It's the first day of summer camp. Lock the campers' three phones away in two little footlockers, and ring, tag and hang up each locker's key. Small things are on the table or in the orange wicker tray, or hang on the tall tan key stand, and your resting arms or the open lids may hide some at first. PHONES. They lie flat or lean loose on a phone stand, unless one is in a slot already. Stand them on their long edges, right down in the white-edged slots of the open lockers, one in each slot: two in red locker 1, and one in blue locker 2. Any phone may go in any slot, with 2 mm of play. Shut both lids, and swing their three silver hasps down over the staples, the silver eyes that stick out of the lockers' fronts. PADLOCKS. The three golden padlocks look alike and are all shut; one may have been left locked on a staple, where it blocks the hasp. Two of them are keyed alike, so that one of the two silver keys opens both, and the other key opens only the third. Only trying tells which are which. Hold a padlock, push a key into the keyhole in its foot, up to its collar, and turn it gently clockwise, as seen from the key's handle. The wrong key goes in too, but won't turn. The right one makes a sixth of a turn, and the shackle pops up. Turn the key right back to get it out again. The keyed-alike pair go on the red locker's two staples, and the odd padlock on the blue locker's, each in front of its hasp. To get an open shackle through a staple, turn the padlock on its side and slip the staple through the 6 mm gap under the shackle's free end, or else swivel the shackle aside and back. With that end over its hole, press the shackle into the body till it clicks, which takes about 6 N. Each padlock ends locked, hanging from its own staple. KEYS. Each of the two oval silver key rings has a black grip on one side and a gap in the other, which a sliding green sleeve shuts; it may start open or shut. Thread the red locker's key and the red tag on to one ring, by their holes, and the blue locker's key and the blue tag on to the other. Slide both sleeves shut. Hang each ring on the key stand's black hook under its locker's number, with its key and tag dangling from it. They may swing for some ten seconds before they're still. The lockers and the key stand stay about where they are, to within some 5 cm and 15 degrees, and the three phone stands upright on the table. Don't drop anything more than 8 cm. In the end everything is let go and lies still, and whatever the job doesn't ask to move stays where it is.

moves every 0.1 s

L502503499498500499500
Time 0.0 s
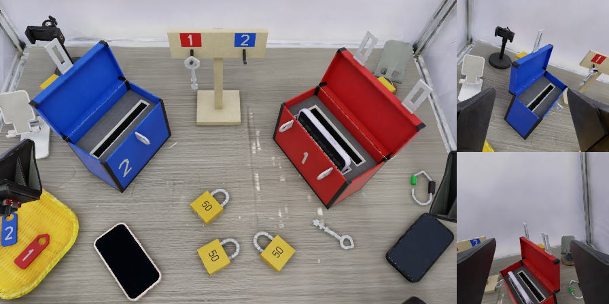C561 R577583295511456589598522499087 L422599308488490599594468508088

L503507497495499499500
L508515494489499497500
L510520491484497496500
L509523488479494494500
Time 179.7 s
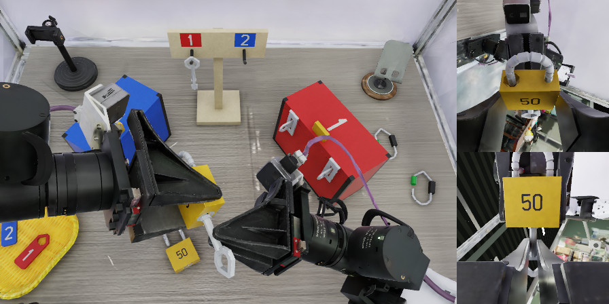C561 R497587275411459520456587480007 L495588285586542530539409516054

R500497501 L502497499504503488490
R500497501 L502497500504503487490
R500497502 L503496500504503486490
R501497502 L503496500506503483490
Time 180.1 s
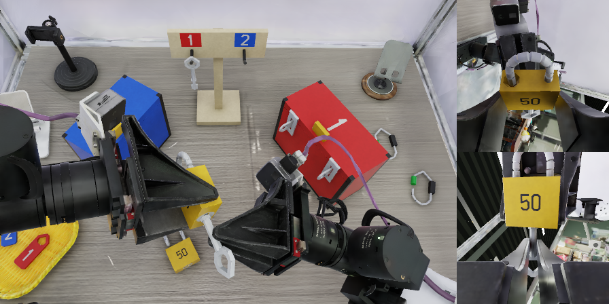C561 R497587275411459520456588480007 L495588285590531531529405512054

R501497502 L503495500508503480490
R501497502 L503495500509503478490
R501496502 L502493499510503477490
R501496502 L502491499510504477490
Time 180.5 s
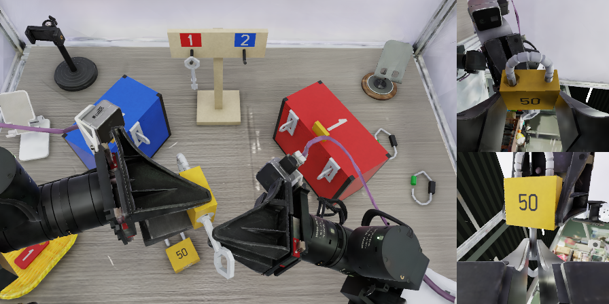C561 R497587275411460520456588480007 L495587285594506534506400503054

R501495502 L502491499511504478490
R501496502 L501491499511504478490
R501496502 L500491499511502479490
R500497502 L499492499510502480490
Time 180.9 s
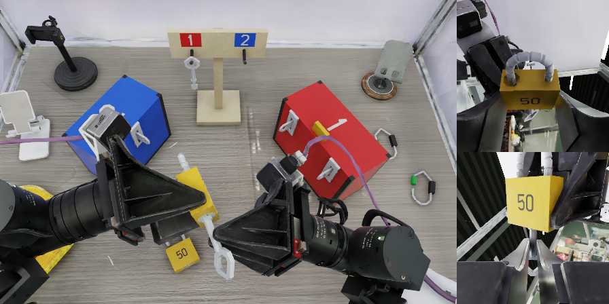C561 R497587275411460519456588480007 L495587284593483531484401494054

R500497502 L499491499510501480490
R500496502 L499491499510501481490
R500496503 L499491499510500481490
R500497503 L499491499509500483490
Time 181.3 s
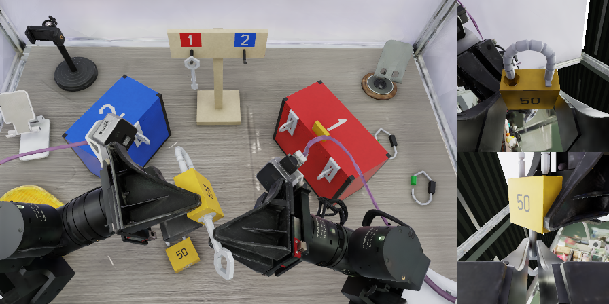C561 R498587275411459519456588480007 L496586284589464528467407487054

R500497503 L498492499508500485490
R500498503 L498493500506499490490
R499498503 L498495500504499494490
R499499503 L499498501502498498490
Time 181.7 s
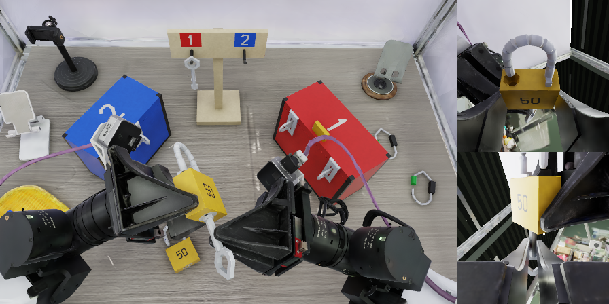C561 R498586275411459520455587481007 L496586285585455526458411483054

R499499502 L499498501
R499499503 L499498501
R499499502 L500498501
R499499503 L500498501
R499499503 L500498501
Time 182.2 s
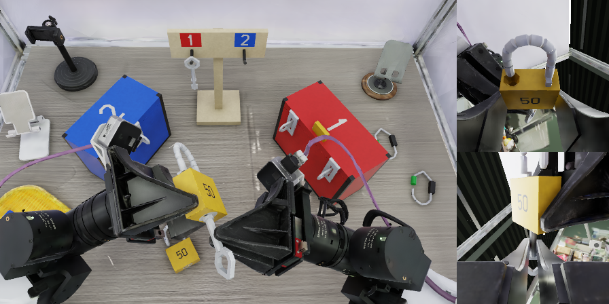C561 R498586275411459520455587481007 L496586285585454526457411483054

R499499503 L499498501
R499499503 L499498501
R499499503
R499499503
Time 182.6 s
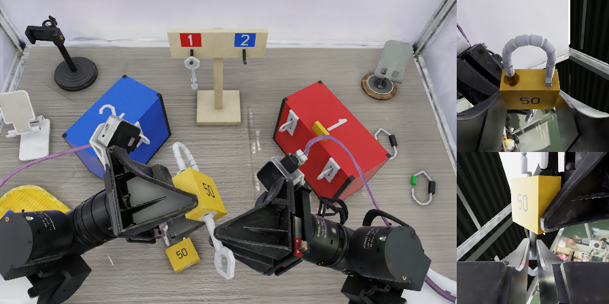C561 R498586275411458520455587481007 L496585285585454526457411482054

hold
hold
hold
hold
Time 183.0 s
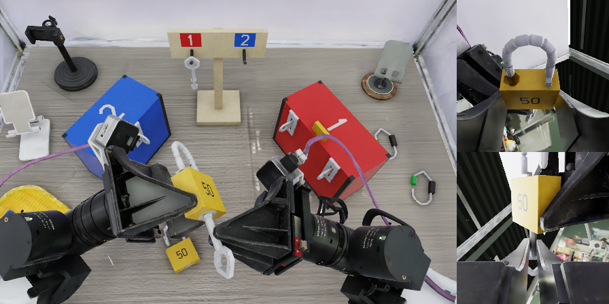C561 R498586275411458520455587481007 L496585285584453527457412481054

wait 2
L501501500499501504490
L501501500497501507490
L501501500495501512490
L502500500494501515490
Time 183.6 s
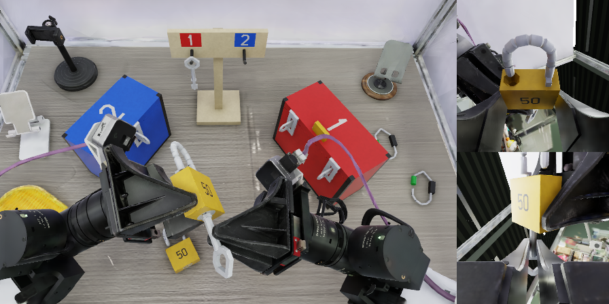C561 R497586275411459520455587481007 L495585285587459528463409483054

L503501500492501518490
R501502501 L503503500491501519490
R501503500 L503504500490502520490
R501504500 L502505500490502521490
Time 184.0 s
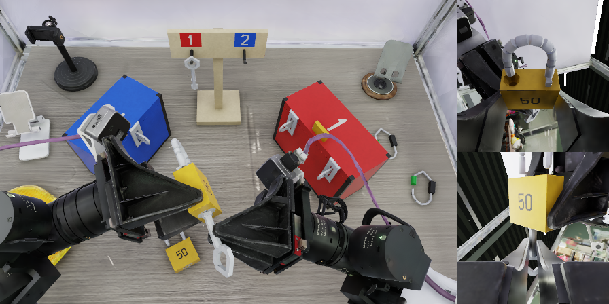C561 R497585276412458521454587481007 L495585285592477531479403489054

R500504500 L502506499489502522490
R500505499 L502507498488502523490
R500505498 L501508497488502524490
R499506498 L501508497487502524490
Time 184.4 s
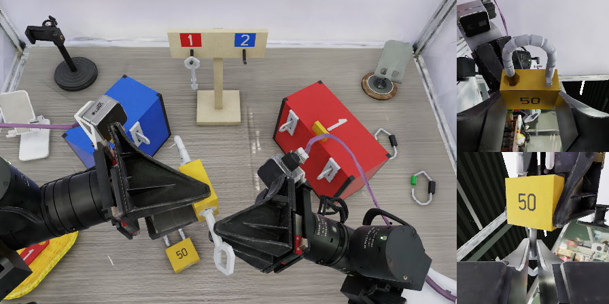C561 R498585276412457521453586481007 L496585285595500533501400498054

R499506498 L500509498487501525490
R499506498 L499509498486501525490
R499505498 L498509500486501526490
R499505498 L496510502486500526490
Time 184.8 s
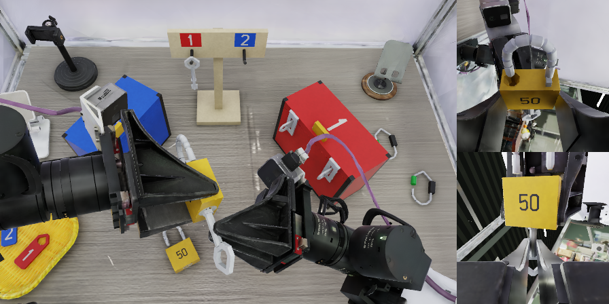C561 R498585276412457522453586481007 L496585286592527530525404509054

R499505498 L495509502488499524490
R500504497 L494509503489498521490
R500502496 L495506502492498514490
R501500496 L495503501495497507490
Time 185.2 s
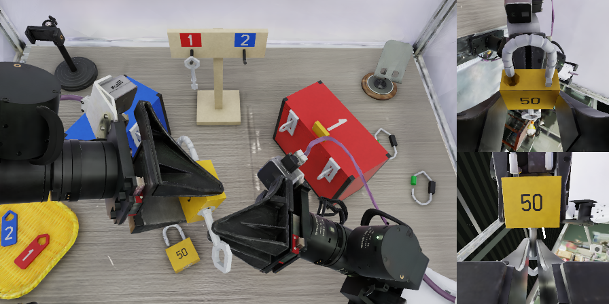C561 R497587277411460523456587480007 L495588286585547525544412517054

R501497496 L496500501498497502490
R502495496 L497497501499497500490
R503494497502499502494 L498495502500497500490
R503494497502499502494 L498495502500497499490
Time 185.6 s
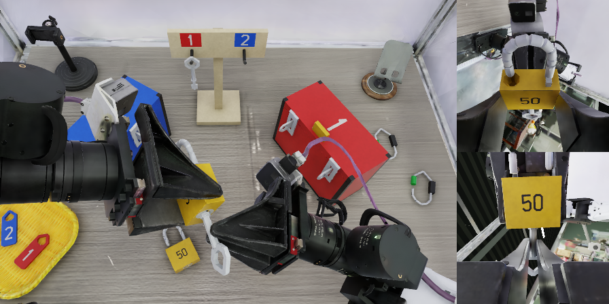C561 R497588276410461522457588479007 L494589285584549524546413518054

R503494497 L498495503500497499490
R503493498 L498494503500497499490
R503494498 L498494503500497499490
R502494498 L499494502
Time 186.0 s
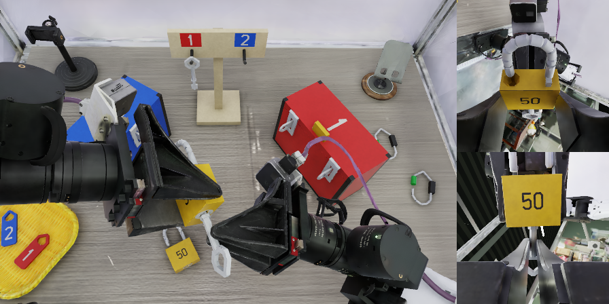C561 R497587276410461521457588479007 L494589285583550525546413519054

R502494499 L499495502
R502495500 L499496502
R501496500 L499497501
R501497501 L500498501
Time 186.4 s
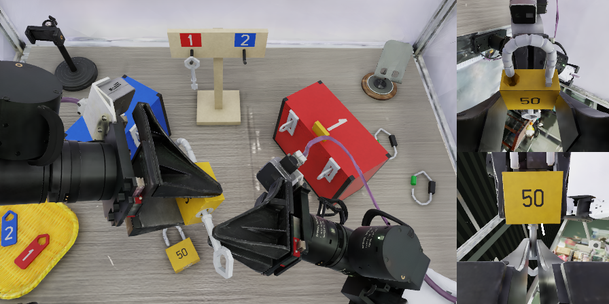C561 R497587275411460520456588480007 L494588286583549525545413520054

R500497501
R500497501
R499496501501499502493
R498495500502499504493
R498495500502499503493
R498495500502499503493
R499495500
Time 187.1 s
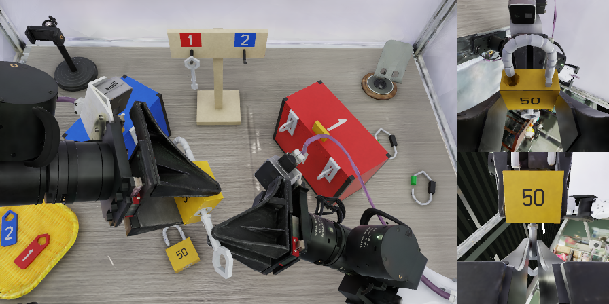C561 R497586275411458519455587481007 L494588286583549526545413519054

R499496500
R499496500
R499496500
R499496500
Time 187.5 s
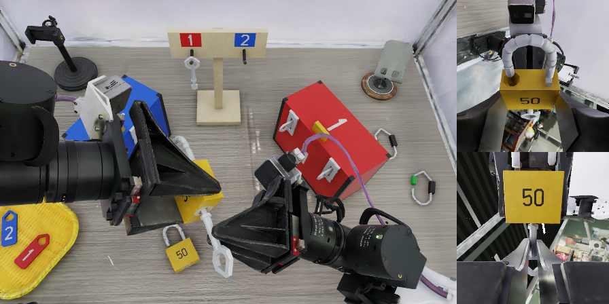C561 R497586276412457519454587482007 L494587286583548527545413519054

R499497499
R499497499
R500497498
R500498498
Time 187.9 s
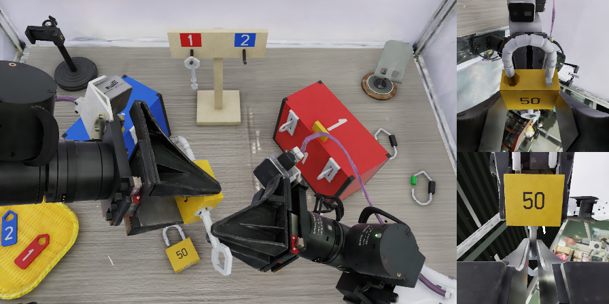C561 R497586276412457519454587482007 L494587286584548526544412519054

R500498498
R500498498 L500502501
R500498498 L500502501
R500498498 L500502501
R500499498 L500502501
L500503501
L500503501
L500503501
L500503501
L500503501
L500503501
L500503501
L500503501
L500503501
R501499498 L499503502
R501499497 L499503504
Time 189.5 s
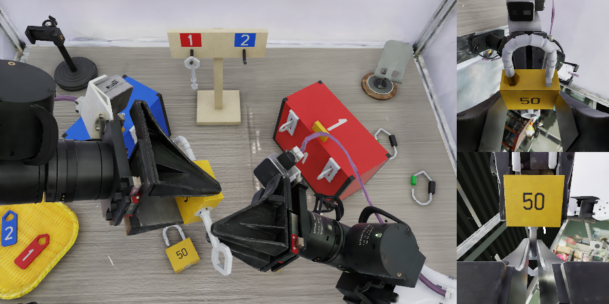C561 R497586276412457519454587482007 L494587285584548526544412518054

R502499495 L498502505
R503499494 L497502506
R504498492 L497501507
R505499490 L497502507
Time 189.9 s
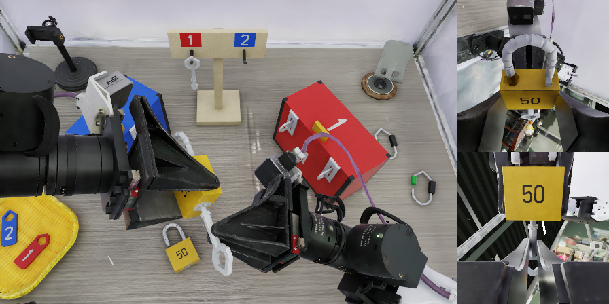C561 R497586276412458519454587481007 L494587287584547525544412519054

R505500490 L497502506
R505501489 L496503506
R505502489 L496504507
R505503489 L496505508
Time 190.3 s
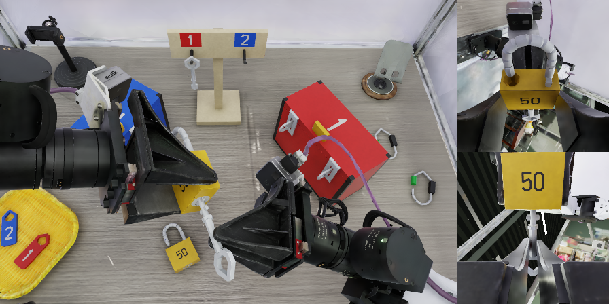C561 R498585274412458520454587480007 L493586288585546524543411518054

R506503488 L496505508
R506504488 L496505508
R505505489 L496505507
R502512494500502498493 L496500504
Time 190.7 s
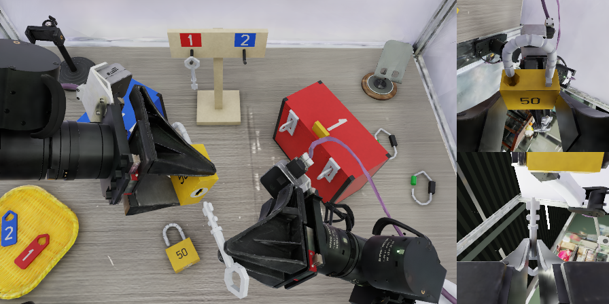C561 R500581270413453516450585482007 L493589292583549525545413520054

R498518500498503495493 L496496500
R496521503498503494493 L497494498
R495522504498503494493 L499493496
R494524505497503493493 L500493496
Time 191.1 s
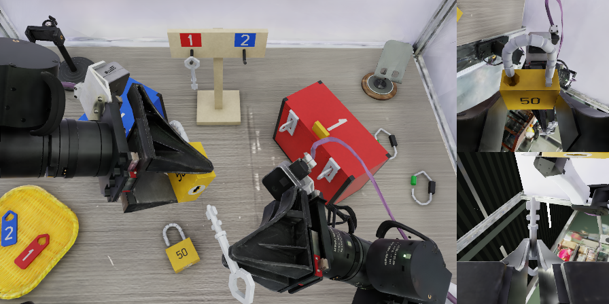C561 R501579269414451516449584482007 L492589293583550526546414520054

R494524505497503493493 L500493496
R494522505497503494493 L500493496
R495515504498502495493 L500494496
R497508503499501497493 L500495496
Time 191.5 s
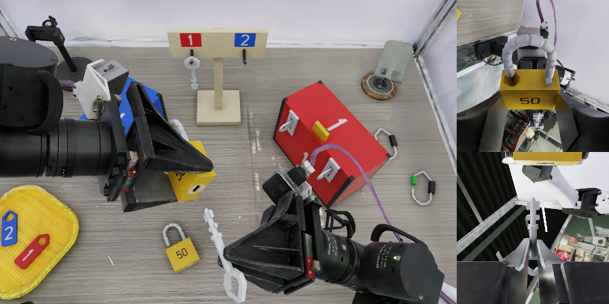C561 R500585270412456519453586482007 L492588293583549526546413519054

R498504502 L500496496
L500497497
L500497497
L500498498
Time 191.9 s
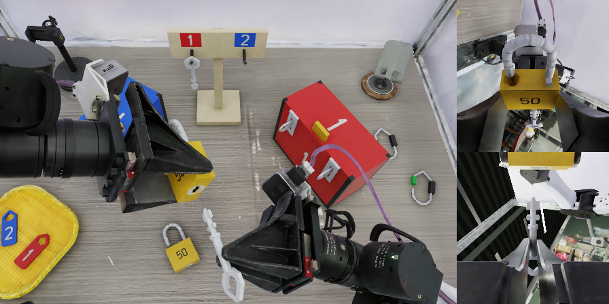C561 R500585270412457519453587482007 L492588292583549526545413519054

L500498499
hold
hold
hold
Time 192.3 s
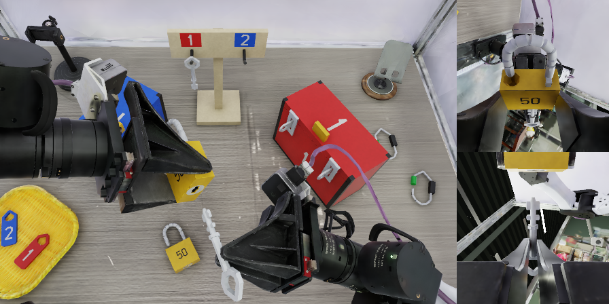C561 R499586270412457519454587481007 L492587292584548526545412519054

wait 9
R502500496 L499501503
R503500494 L498501505
R503506494503500496493 L497501507
R503509495505500493493 L496501511
R500519502508500486493 L497502509
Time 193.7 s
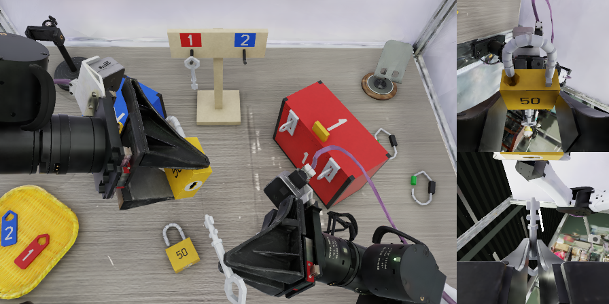C561 R500587268410459517456588483007 L491587293584548526544413520054

R496529509511500480493 L498502506
R493537517512500476493 L499502503
R491537516514498475494 L499501502
R491532513515496475494 L499501503
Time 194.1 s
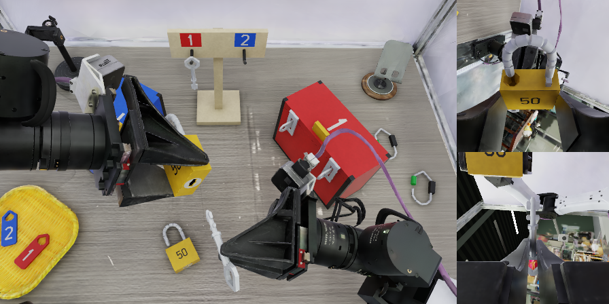C561 R499598274404478516476597491007 L491587294584548526544413520054

R490529513516495475494 L499502503
R491530513516496475494 L499502503
R492533515516496475494 L500502501
R493535515516496475494
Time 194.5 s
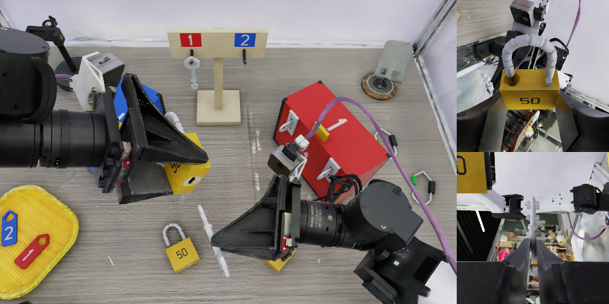C561 R497606278401496512497600502007 L491587294584548526545413519054

R494536517516497475494
R495534518516497475494
R496534518516497475494
R497533519517497475494
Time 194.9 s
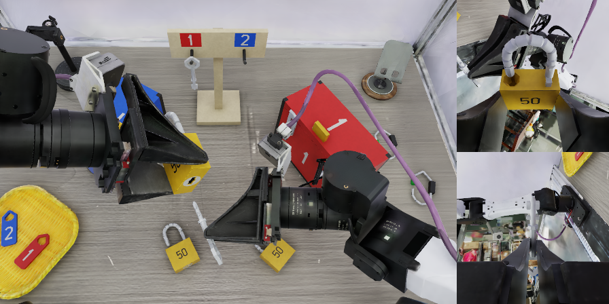C561 R494618284403521510523596516007 L491587294584548526545413519054

R498534520517498475494
R498534522517499474494
R498534523517499474493
R498533524517499474493
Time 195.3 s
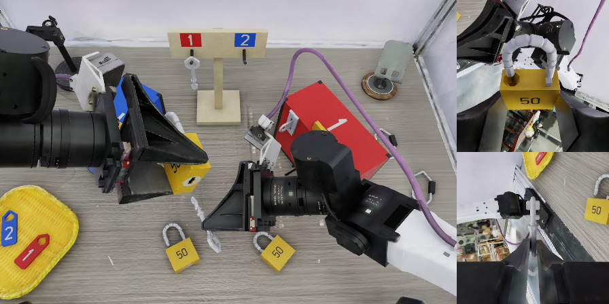C561 R493629291410542512544586527007 L491587294584548526545413519054

R498533522517498474493
R498533520517498474493
R498532521517498474493
R498530523518499475493
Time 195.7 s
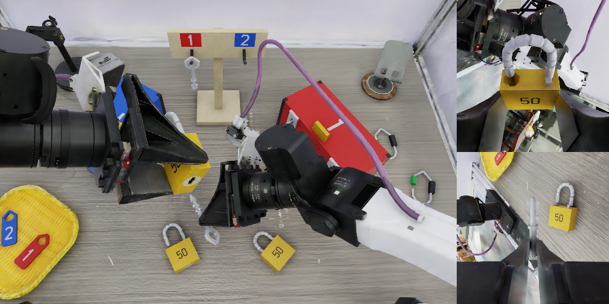C561 R491640296422561516562569538007 L491587294584548526545413519054

R498529525518499475493
R498528526518499475493
R499527526518499474493
R499526526518499474493
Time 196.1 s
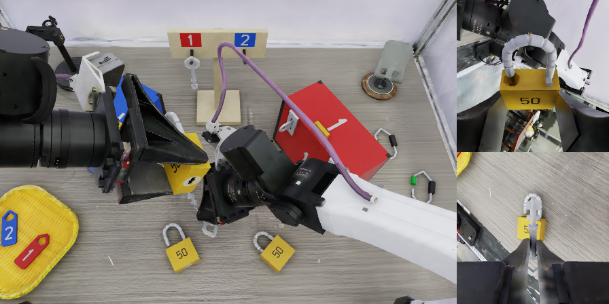C561 R490651302438575524574547548007 L491587294584548526545413519054

R499526526518499474493
R500526527517499474493
R500526528517499474493
R501525526516500477493
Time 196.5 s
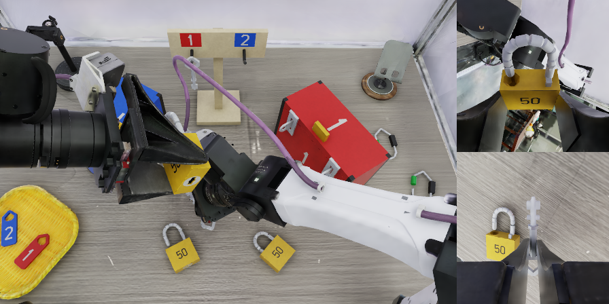C561 R488662308456584532581522554007 L491587294584548526545413519054

R502523523515500480493
R503514517512500485493
R502509514509500490493
R499505512508500494493
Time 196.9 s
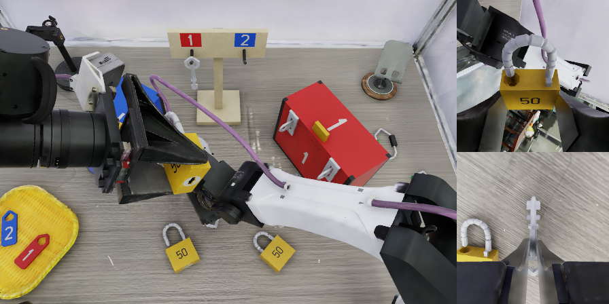C561 R489670311468587538583506556007 L491587294584548526545413519054

R497504511507500497494
R495504510506500498493
R495504508505500499494
R497504506505500499494
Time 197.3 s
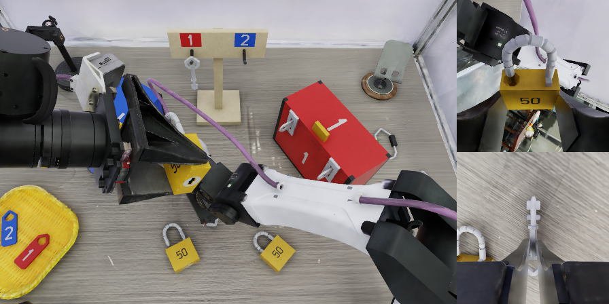C561 R489672312469586539583504556007 L491588294584549526545413519054

R498505505505500499494
R499506504504500498493
R500507503503500498494
R500507502503500497494
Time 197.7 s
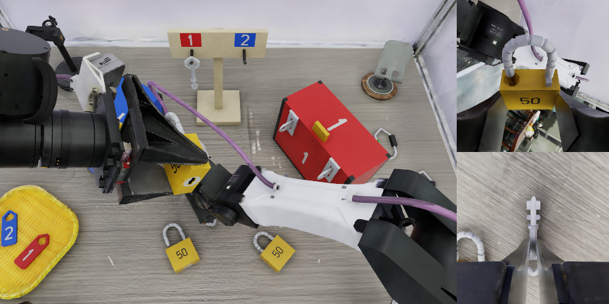C561 R488674313468586540583505556007 L491588294584549526545413519054

R501504502503500498493
R501502502503500498493
R502501501503500498494
R501500501503500498493
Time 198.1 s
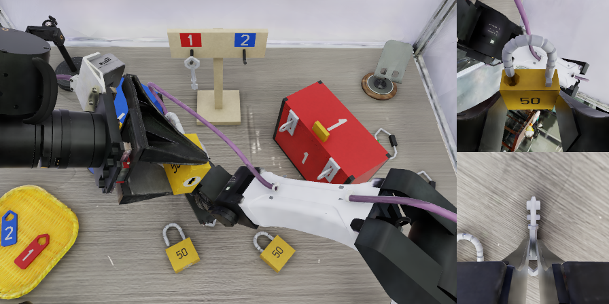C561 R488675313468586541583505556007 L491588294584549526545413519054

R502501501503500497494
R501500502503500497494
R501500502503500498493
hold
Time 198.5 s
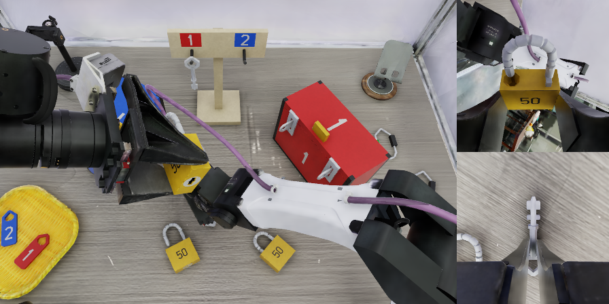C561 R488675313469585542583502556007 L491588294584549526545413519054

hold
hold
hold
hold
